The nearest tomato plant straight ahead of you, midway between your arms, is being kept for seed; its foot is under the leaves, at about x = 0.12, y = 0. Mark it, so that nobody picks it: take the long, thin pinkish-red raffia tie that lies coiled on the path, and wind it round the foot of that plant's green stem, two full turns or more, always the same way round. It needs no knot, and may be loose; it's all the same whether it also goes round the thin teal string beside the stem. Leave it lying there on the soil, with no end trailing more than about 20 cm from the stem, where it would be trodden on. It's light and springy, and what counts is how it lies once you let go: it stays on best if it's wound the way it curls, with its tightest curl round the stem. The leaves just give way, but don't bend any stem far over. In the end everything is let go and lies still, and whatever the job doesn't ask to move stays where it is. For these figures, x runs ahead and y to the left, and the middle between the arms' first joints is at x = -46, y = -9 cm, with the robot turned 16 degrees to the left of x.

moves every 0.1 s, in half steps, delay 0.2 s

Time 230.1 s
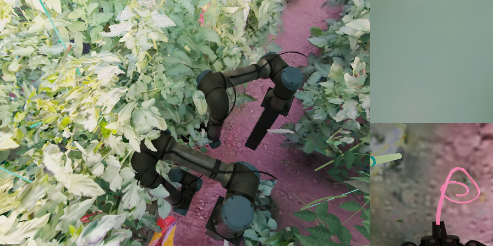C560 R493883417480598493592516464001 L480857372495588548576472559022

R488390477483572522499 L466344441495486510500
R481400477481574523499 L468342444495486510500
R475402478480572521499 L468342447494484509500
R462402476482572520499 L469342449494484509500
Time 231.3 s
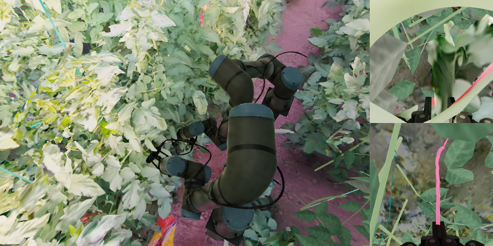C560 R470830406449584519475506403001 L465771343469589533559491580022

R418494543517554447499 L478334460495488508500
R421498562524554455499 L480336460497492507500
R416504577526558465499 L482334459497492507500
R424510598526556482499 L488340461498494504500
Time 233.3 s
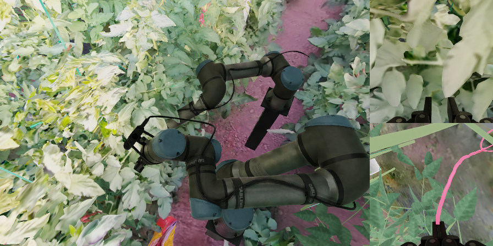C560 R442830457523573565428557461001 L458698325459588525550498587022

hold
hold
hold
hold
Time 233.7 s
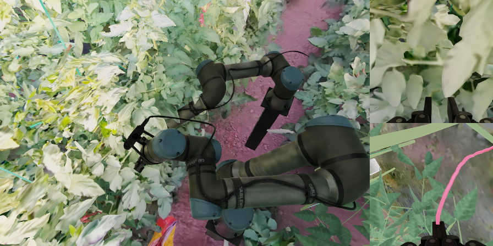C560 R442830457523573565428557461001 L458698325459588525550498587022

hold
hold
hold
hold
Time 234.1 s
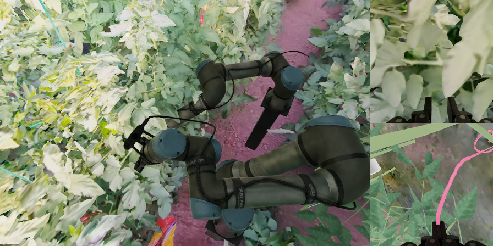C560 R442830457523573565428557461001 L458698325459588525550498587022

hold
hold
hold
hold
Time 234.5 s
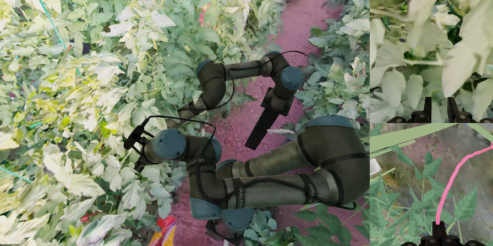C560 R442830457523573565428557461001 L458698325459588525550498587022

hold
hold
hold
hold
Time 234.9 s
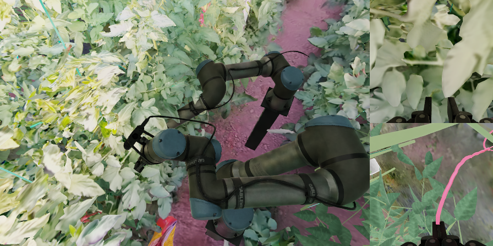C560 R442830457523573565428557461001 L458698325459588525550498587022

hold
hold
hold
hold
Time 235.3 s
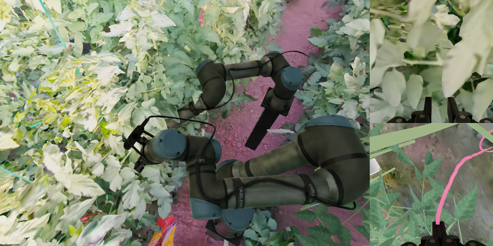C560 R442830457523573565428557461001 L458698325459588525550498587022

hold
hold
hold
hold
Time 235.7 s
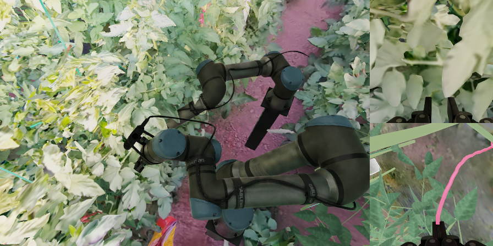C560 R442830457523573565428557461001 L458698325459588525550498587022

hold
hold
hold
hold
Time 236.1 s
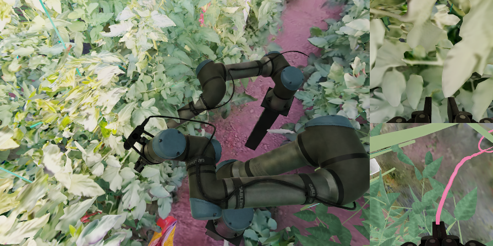C560 R442830457523573565428557461001 L458698325459588525550498587022

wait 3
R498516501
R498532504
R497558502
R498572501
R495582489498502504499
R495582480499504506499
R495584461498516520499
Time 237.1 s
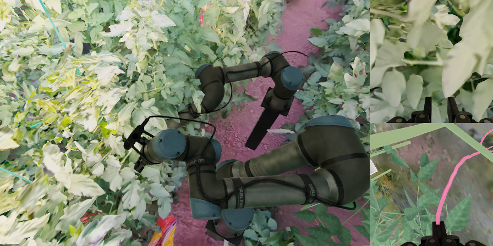C560 R441839457522573565428557461001 L458698325459588525550498587022

R495580449499528533499
R497580438495542550499
R500578432494548555499
R509578422492552556499
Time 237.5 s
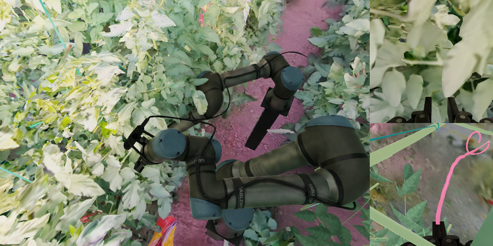C560 R439853450519577561416545469001 L458698325459588525550498587022

R510568417491552555499
R522566414488550554499
R531564413486548553499
R549562419482550555499
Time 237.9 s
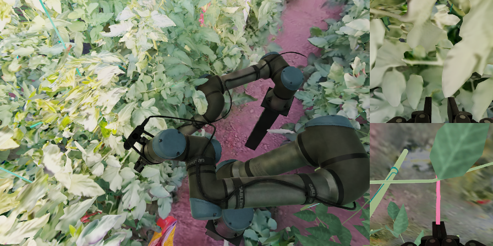C560 R441866437508585553401511498001 L458698325459588525550498587022

R559562424478554556499
R581558448475562555499
R591552468470564554499
R602542506468566548499
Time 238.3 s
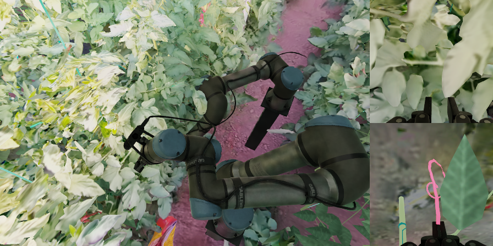C560 R450878423493590542408478532001 L458698325459588525550498587022

R603534526466562544499
R601528546468558536499
R601526558469554530499
R597524563474552523499
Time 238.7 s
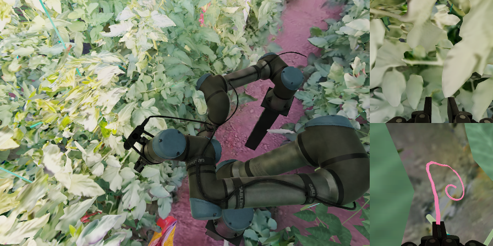C560 R468885424480593529438465570001 L458698325459588525550498587022

R597524567477550519499
R598528569481548514499
R598528571481548511499
R598526571484546508499
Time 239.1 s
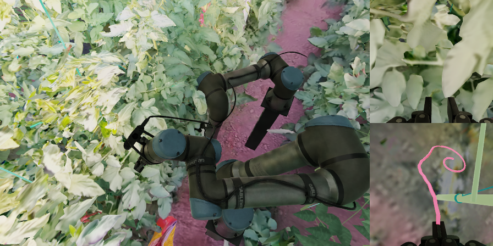C560 R485889435473594522470471591001 L458698325459588525550498587022

R596524573483544506499
R595524571483542506499
R594524569482542504499
R593524567483542503499
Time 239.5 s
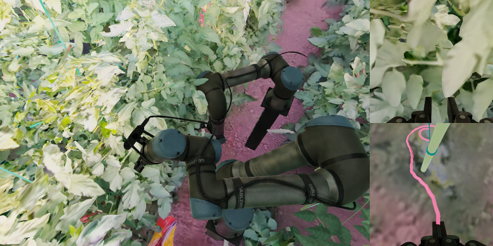C560 R502893448473595519498480598001 L458698325459588525550498587022

R591522568482540502499
R588522568485540502499
R587520566484538500499
R586520564486538499499
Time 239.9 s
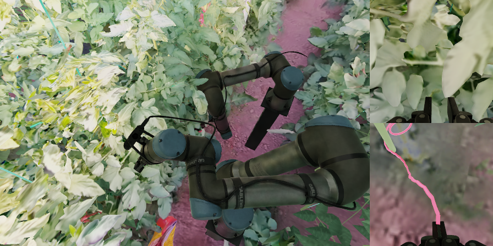C560 R518896461475596515524491597001 L458698325459588525550498587022

R585520563486536499499
R580518559487534498499
R577516556487534498499
R560514545489526497499
